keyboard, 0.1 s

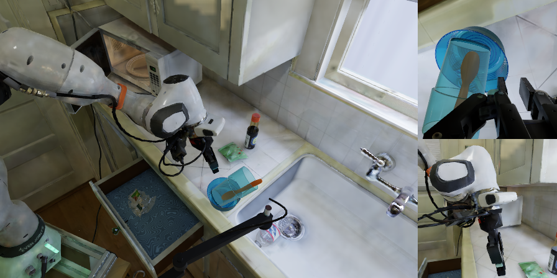R 24 719 565, 32 94 -13, -29 23 93, 23. Camera 827, 1 72 70, 100 -1 0

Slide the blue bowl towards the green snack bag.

-
